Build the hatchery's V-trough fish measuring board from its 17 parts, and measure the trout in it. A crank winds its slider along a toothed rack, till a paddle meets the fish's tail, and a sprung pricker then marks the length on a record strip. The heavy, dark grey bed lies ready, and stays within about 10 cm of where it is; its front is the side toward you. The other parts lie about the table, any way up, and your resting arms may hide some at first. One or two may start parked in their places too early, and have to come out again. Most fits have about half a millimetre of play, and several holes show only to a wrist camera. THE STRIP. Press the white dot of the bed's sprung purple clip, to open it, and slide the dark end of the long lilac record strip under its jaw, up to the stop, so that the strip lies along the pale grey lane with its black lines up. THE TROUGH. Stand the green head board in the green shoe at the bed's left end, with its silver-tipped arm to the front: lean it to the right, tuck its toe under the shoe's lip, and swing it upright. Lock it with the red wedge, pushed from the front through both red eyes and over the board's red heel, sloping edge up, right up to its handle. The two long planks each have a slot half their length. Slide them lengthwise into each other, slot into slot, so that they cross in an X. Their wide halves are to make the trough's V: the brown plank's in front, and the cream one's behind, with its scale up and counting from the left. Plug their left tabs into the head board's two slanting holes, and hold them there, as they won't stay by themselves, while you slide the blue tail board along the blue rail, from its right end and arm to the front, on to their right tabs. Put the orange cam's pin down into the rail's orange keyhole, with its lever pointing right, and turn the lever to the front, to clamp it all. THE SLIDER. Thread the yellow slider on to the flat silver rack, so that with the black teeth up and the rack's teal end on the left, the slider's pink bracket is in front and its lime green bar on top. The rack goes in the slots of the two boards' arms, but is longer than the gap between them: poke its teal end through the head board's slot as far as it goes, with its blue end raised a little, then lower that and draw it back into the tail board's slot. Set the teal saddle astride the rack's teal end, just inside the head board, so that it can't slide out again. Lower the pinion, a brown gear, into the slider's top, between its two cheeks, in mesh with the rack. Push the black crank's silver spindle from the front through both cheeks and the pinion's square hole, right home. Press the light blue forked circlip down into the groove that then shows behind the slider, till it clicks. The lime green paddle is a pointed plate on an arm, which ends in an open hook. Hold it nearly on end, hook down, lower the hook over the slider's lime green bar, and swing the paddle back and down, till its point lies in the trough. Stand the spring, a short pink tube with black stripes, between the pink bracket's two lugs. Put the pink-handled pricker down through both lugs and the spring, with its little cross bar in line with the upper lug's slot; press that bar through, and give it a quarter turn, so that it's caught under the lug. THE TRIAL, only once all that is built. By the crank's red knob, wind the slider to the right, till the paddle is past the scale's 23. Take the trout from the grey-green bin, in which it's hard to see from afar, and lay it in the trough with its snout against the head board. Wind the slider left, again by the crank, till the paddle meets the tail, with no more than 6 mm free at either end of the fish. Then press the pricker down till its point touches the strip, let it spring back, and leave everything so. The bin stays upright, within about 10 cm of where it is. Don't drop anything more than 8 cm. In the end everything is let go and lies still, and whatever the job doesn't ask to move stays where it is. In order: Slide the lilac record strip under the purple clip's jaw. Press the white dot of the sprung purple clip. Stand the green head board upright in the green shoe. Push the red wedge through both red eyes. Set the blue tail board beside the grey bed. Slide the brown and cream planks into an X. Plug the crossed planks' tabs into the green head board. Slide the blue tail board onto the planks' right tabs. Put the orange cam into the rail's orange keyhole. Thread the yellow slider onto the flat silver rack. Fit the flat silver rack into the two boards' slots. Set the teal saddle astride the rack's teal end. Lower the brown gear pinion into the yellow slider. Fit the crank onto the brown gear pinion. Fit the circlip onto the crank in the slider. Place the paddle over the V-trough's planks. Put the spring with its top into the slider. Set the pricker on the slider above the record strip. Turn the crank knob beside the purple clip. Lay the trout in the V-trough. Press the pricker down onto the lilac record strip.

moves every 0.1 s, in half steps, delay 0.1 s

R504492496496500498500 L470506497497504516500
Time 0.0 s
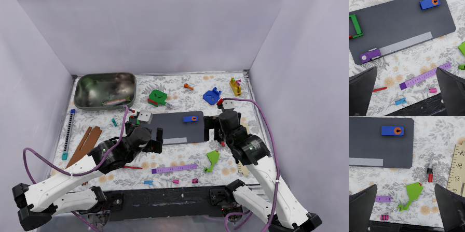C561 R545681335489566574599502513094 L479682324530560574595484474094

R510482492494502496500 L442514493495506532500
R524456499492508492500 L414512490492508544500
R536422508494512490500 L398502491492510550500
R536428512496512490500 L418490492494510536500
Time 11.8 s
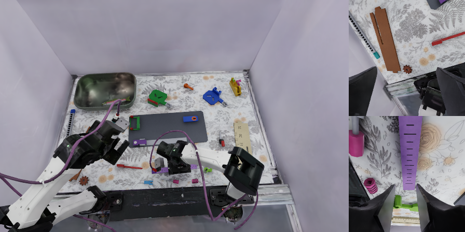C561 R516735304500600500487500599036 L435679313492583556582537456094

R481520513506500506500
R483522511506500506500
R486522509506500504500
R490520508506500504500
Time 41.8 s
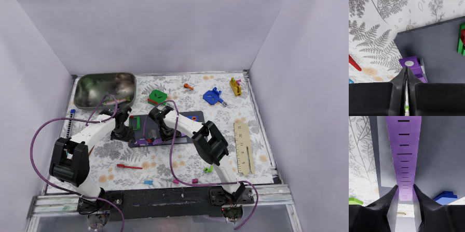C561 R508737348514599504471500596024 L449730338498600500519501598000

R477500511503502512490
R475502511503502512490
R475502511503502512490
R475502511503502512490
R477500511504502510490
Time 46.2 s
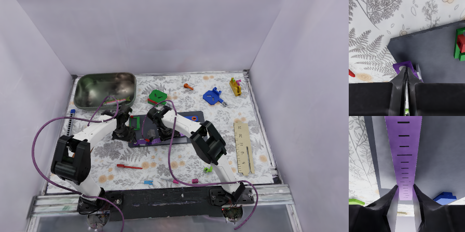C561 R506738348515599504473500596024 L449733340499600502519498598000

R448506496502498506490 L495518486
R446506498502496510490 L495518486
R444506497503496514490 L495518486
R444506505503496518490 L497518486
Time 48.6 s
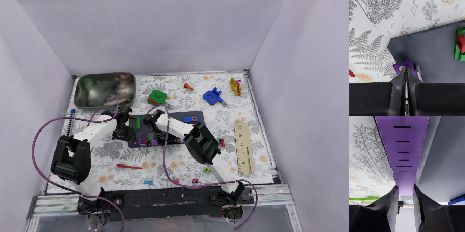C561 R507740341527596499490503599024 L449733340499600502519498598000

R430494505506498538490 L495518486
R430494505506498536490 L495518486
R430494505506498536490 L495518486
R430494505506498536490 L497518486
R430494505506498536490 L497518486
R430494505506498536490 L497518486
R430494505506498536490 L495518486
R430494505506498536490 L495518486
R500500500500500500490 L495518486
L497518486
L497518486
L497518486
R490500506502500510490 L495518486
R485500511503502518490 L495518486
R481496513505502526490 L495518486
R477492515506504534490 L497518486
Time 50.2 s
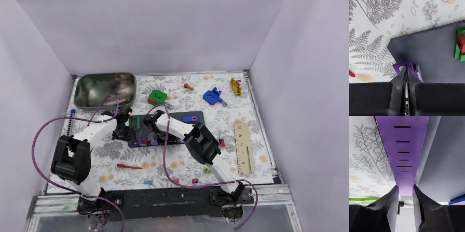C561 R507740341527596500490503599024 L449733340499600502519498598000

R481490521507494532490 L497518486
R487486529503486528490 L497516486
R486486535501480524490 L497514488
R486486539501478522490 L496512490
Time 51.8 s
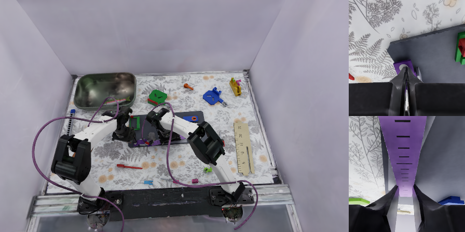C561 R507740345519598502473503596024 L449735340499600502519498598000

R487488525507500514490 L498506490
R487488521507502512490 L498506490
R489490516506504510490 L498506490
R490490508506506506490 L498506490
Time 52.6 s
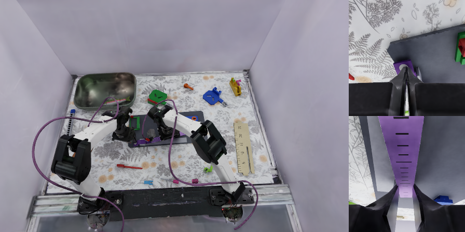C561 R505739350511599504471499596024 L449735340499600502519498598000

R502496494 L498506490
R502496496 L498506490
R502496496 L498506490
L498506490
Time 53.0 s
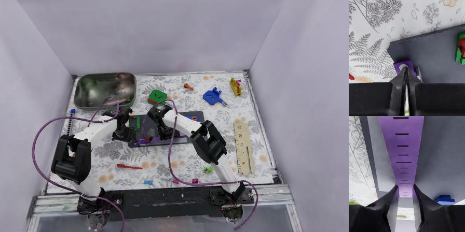C561 R505739349511599504473499596024 L449735340499600502519498598000

L498506490
L498506490
L498506490
L498506490
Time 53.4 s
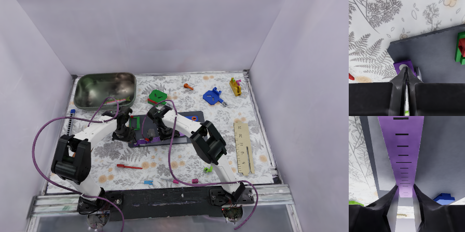C561 R506738349512599505473499596024 L449735340499600502519498598000

R510494498500498490490 L495494484492500502500
R520488495503498482490 L493482478490500504500
R520492495503498480490 L493468478490500504500
R526504493501498478490 L493456478490500504500
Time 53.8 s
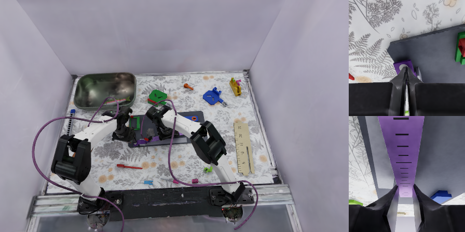C561 R503737350511599508473495596024 L449734340499600502519498598000

R553514488495500472490 L493450478490500504500
R568520493493502468490 L493450478492500504500
R572520495492502466490 L493454482494500504500
R572520493491502468490 L498460502
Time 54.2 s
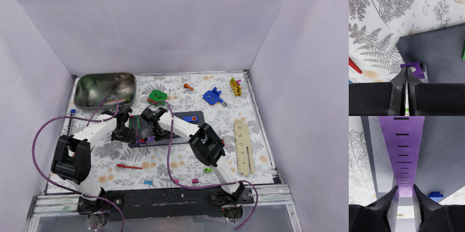C561 R499736349509599512471491595024 L448732337498600495519505598000

R572522491489502467490 L501466514510500498500
R572522491487502467490 L503476518512500499500
R572522491487500467490 L503482520514500497500
R569522487487500469490 L503484520514500497500
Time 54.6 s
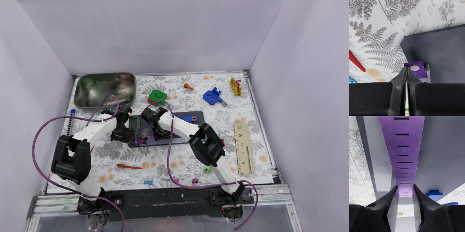C561 R499735350510598514472490595024 L448732337497600494519506598000

R561520487487500473490 L503484516512500499500
R547512484489498479490 L503480514510502498500
R533506481489498485490 L503478514510502498500
R527506481491496488490 L501478514510500498500
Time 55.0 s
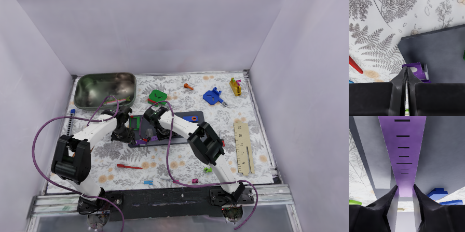C561 R505737350518598512473493596024 L449732337498600496519505598000

R515506487492498494490 L501478514510500498500
R504502492 L501478514510500498500
R496498498 L501478514510500498500
R492498502 L501478512510500498500
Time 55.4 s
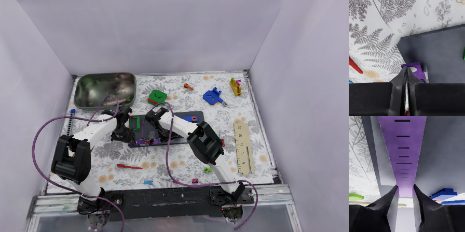C561 R508738348524597508471499596024 L449732337498600496519504598000

R492500502 L502480510508500500500
R492500502 L500486506
R492500502 L500494504
R492498502
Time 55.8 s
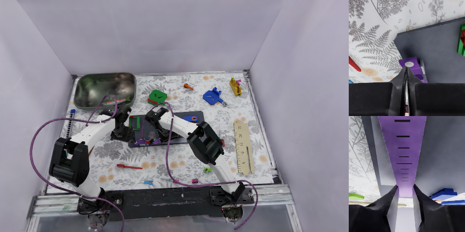C561 R508738348524597508471499596024 L449730338499600500519500598000

R492500502
R492500502
R494498502
R494498502
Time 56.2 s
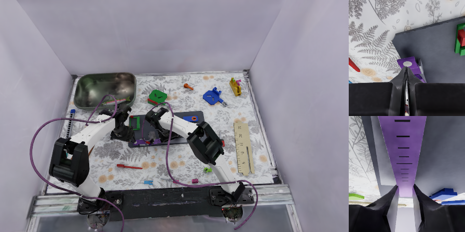C561 R508738348524597508471499596024 L449729339498600501519499598000

R494498502 L500502496
R494498504 L500502498
R496498504 L498502498
R496498504
R496498504 L498504498
R496498502 L498504498
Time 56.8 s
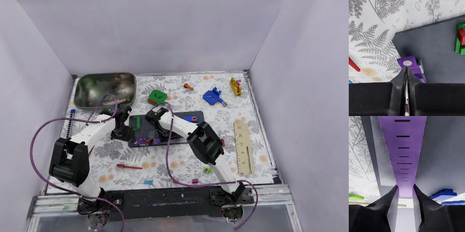C561 R508738348523597508471499596024 L449729339498600501519499598000

hold
L500504498
R496500502 L502510500500500498500
R492504502 L506518504
R490506502 L506524502
R492510500 L504530502
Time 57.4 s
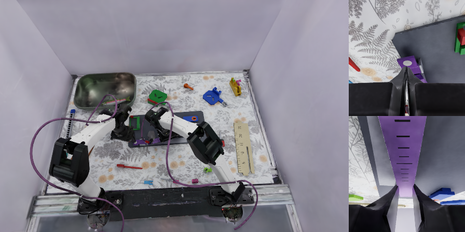C561 R507738349522597509471498596024 L449729339498600501519499598000

R494512498 L504534500
R498510496 L502536494
R498506496 L500538490496500498500
R500504496 L500534490
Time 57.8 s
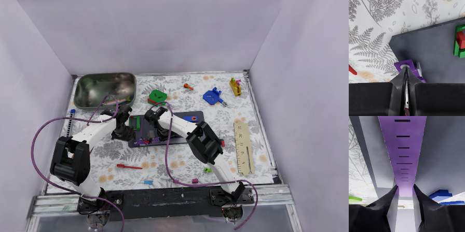C561 R506739350522597509471498596024 L449732340498600502519499598000

R500504496 L502528492
R500504496 L502524492
R500504496 L500524490
R500504496 L500524490
R500502496 L500524490
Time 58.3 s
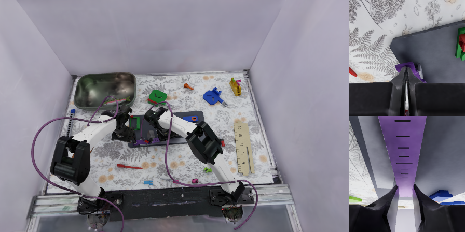C561 R506739350522597509472498596024 L449733340498600502519499598000

R500500496 L500522490
L500518492
L500514492494500500500
L502508494
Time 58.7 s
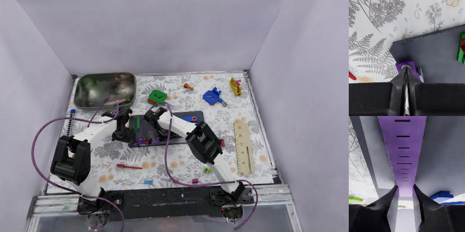C561 R506739349523597509472498596024 L449735340498600502519498598000

L502506492
L502506494
L502506494
L502506494
L502506494
L502506494
L502506494
L502506494
L502506494
R496500498 L502506494
R492500496500502498490 L502506494
R482500495 L502506494
R476500493 L502506494
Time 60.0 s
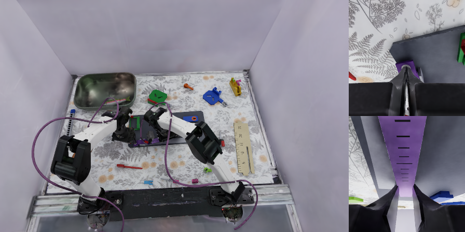C561 R505739349522597509472498596024 L449735340498600502519498598000

R476502491500498496490 L502506494
R480504491 L502506494
R486502493 L502506494
R492500498 L502506494
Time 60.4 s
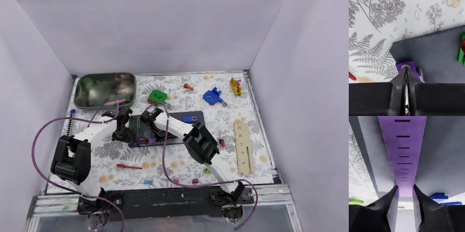C561 R502739349523597510472497596024 L449735340498600502519498598000

R492502504 L502506494
R494502510 L502506494
R491504512500502502490 L502506494
R491504512500504502490 L502506494
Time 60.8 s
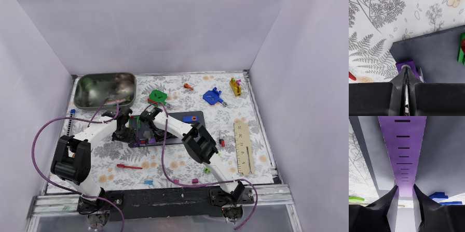C561 R502739349525597508472499596024 L449735340498600502519498598000

R486506503500506504490 L502506494
R480506495502508504490 L502506494
R483508487504514506490 L502506494
R485508483504520506490 L502506494
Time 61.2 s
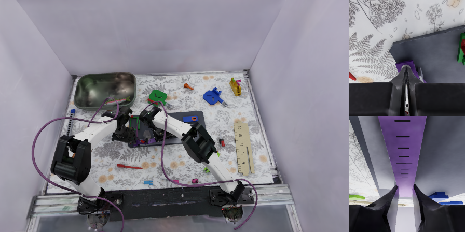C561 R502739349526596507473501596024 L449735340498600502519498598000

R485508479504524506490 L502506494
R485510477506524508490 L502506494
R483510481506520508490 L502506494
R483512481506518510490 L502506494
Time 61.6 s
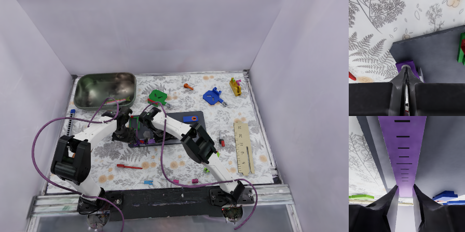C561 R502738346528596504481501598024 L449735340498600502519498598000

R481510483506516510490 L502506494
R481508485508514510490 L502506494
R483504487508510510490 L502506494
R485502487507506512490 L502506494
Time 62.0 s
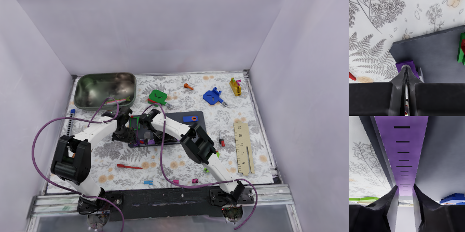C561 R502740343528596502487502599024 L449735340498600502519498598000

R484500491505504512490 L502506494
R484498491503502512490 L502506494
R484498493502500510490 L502506494
R484498493502500510490 L502506494
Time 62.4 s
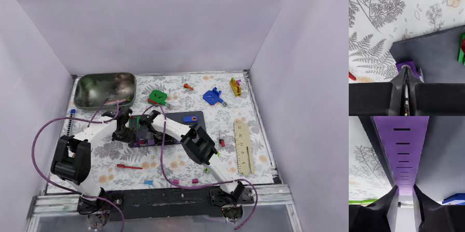C561 R502740343527596504489500599024 L449735340498600502519498598000

R484498493502500510490 L502506494
R484498493502500510490 L502506494
R484498493502500508490 L502506494
R484498493502500508490 L502506494
R484498495500500506490 L502506494
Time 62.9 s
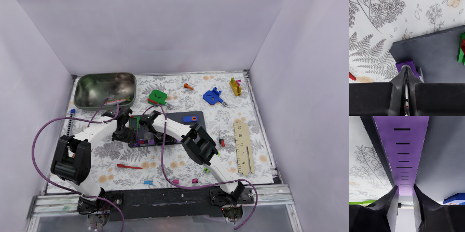C561 R502740342526596504490498599024 L449735340498600502519498598000

R484498497500500506490 L502506494
R486498497500498506490 L502506494
R486498497500498506490 L502506494
R486498497 L502506494
R486498499 L502506494
R486498499 L502506494
R486498499 L502506494
R486498499 L502506494
R488498499 L502506494
R488498499 L502506494
R488498499 L502506494
R488498499 L502506494
R488498499 L502506494
R490488494 L496498494498508500500
R492476490498500502490 L488492495498516498500
R497464474500502502490 L484480497502524498500
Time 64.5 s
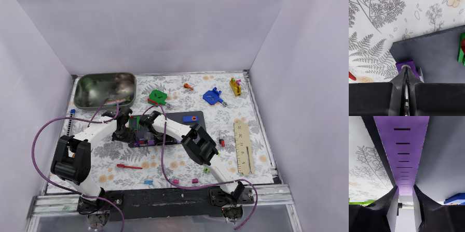C561 R502740342526596504490498600024 L449735340498600502519498598000

R500450460500504502490 L480470501504530496500
R509444436 L476456503508534498500
R518448417500504502490 L472444507514538499500
R520462417 L476440509516534499500
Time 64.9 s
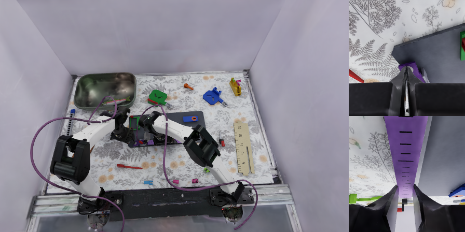C561 R502735338524597506495495600024 L447735339500600502530499595000

R534482409494498494490 L473426517522536497500
R552502404489496487490 L471416519524538497500
R563510401487494483490 L469416521524538497500
R575520395483490477490 L463408522528542499500
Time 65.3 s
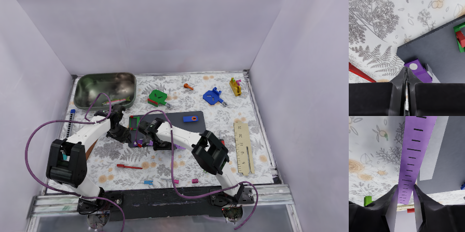C561 R501732330516598512501487599026 L443730339501600506544494590000

R593532392477486469490 L459404520532546501500
R596534404474486463490 L467414517528540501500
R600538416470484457490 L463410514530542503500
R603544427468482451490 L459406514532546505500
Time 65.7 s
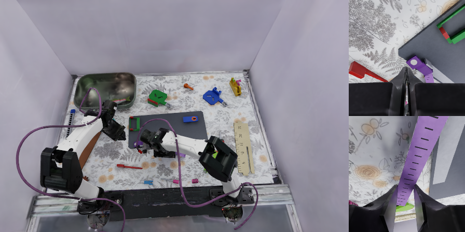C561 R501734323508598517505482598028 L438722340502599515559486580000

R605550431466480448490 L452400510534550508500
R605552433466480446490 L446392510538554512500
R605542435466482446490 L446392506537556514500
R605536435464482446490 L444394501537556518500
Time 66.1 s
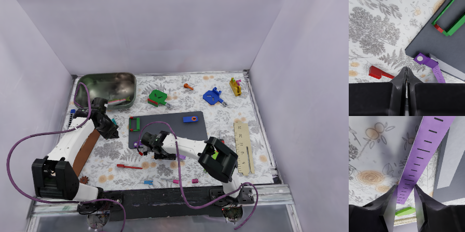C561 R501737322507598518505482598029 L431713340503597525574481565000

R605534435464482446490 L442400497537556520500
R605532437464482446490 L442402495537554524500
R605532437464482446490 L444402491537554526500
R605532437464482446490 L446402494537552528500
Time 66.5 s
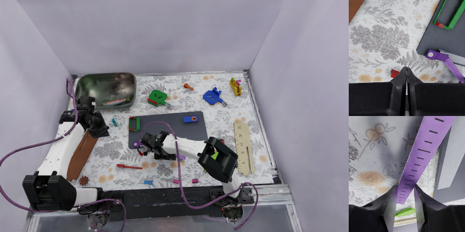C561 R501737322507598518505482598029 L423704339502593536588481544000

R605532437464482446490 L460418496529542521500
R603528437466482446490 L464424496527536521500
R605522439466482446490 L470432497525534519500
R603520439466482446490 L470432497525530519500
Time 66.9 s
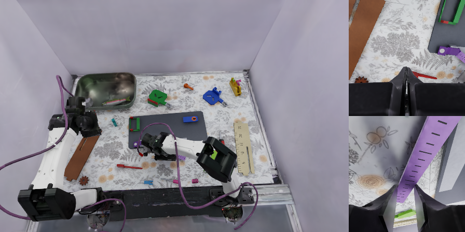C561 R501739322507598518505482598029 L417697337500590543596487526000

R605518439466482446490 L472432497527526517500
R605518439466482446490 L476436499525522515500
R605518439466482446490 L478442499525518513500
R605518439466482446490 L480446499524516511500
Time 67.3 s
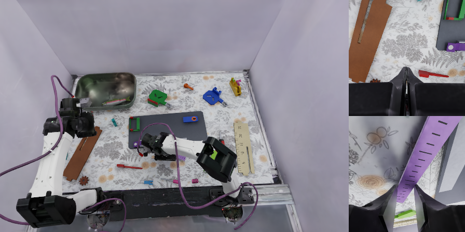C561 R501739322507598518505482598029 L414694335499588548599493516000

R603518439466482446490 L480450499524514511500
R605518439466482446490 L482452497522514511500
R605518439466482446490 L484458499522512511500
R605518439466482446490 L490462502518510509500
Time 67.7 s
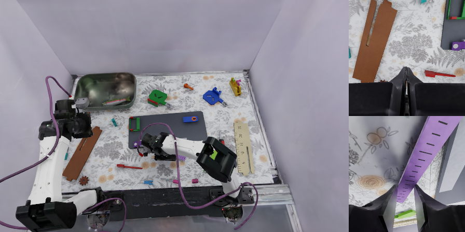C561 R501739322507598518505482598029 L411691334497586552599497511000

R605518439466482446490 L492468504516508505500
R605516439466482446490 L494470506514506503500
R605518439466482446490 L496472506514504503500
R605516439466482446490 L496472506514504503500
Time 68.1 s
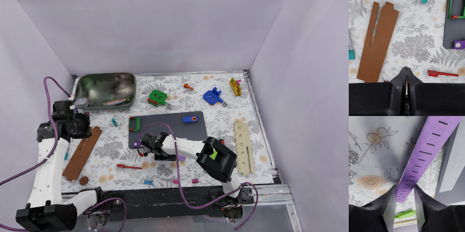C561 R501739322507598518505482598029 L410690333497585553600498508000

R605516439466482448490 L498472506514504503500
R605516439466482446490 L498472506514502503500
R605516441466482446490 L498476508512502503500
R605516441466482446490 L498484508508500500500
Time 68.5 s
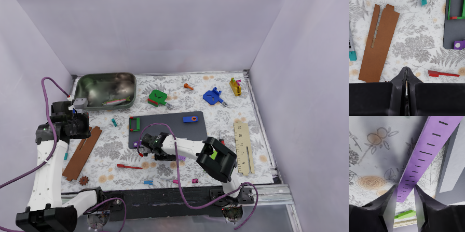C561 R501739322507598518504482598029 L410688333497583556600499507000

R605516441466482446490 L498490508
R605516441466482446490 L500494506
R605516441466482446490 L500494506
R605516441466482446490 L500494504
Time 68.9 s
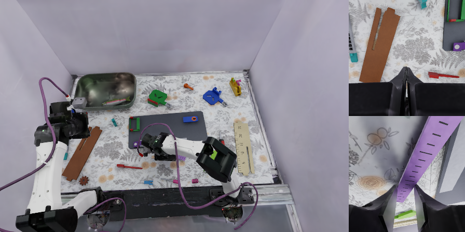C561 R501740322507598518504482598029 L410688333497582557600499507000

R605516441466482446490 L500496504
R605516441466482446490
R605514441466482448490
R605514441466482448490
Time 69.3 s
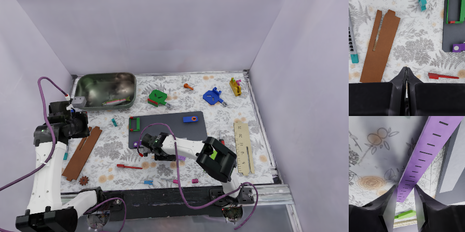C561 R501740322507598518504482598029 L410687334497581558600499507000

R605514441466482446490
R500500500500500500490 L500500500
hold
hold
R506500498
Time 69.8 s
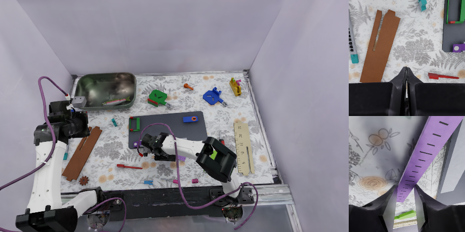C561 R501740321507598517506483598029 L410687334497581558600499507000

R508500500
R508500500500496496490
R510500500496502496490 L514504501494488490500
R514500501494510496490 L528508505491476480500
R512500501490516498490 L542520510485466471500
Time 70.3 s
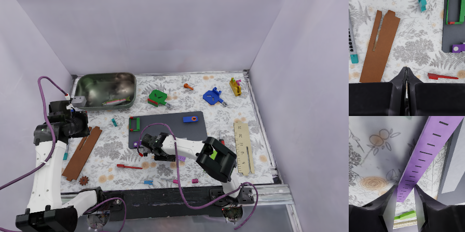C561 R501740321507598517506483598029 L410686335497581558600497509000

R512500501488522499490 L554534510479462467500
R514498503488526499490 L558544507475458467500
R516498507488528499490 L558546505473454467500
R515496513490530498490 L558546503473452471500
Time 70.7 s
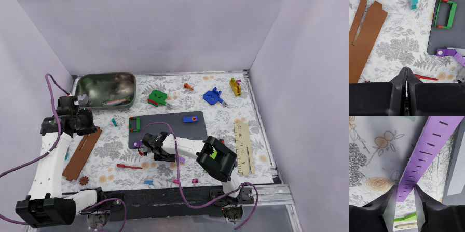C561 R500740319504599511511488599029 L417691338501586551596484524000

R517496517490534496490 L556548503473450473500
R519496521492536494490 L556550501473448475500
R523496525494538494490 L554554498471446477500
R525498531498540494490 L552558494471446481500
